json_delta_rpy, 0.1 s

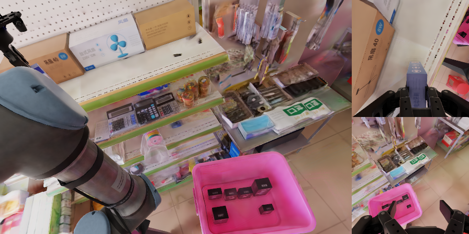R 375 -359 135, 50 0 -87, 1 -100 0, 88. L 379 678 140, 0 0 -100, -51 -86 0, 29. Camera 79 -16 463, 52 30 -80, 30 -94 -16

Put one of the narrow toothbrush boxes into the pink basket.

{"left": {"position": {"x": -12.8, "y": -24.5, "z": 0.1}, "grip": 0.00}}
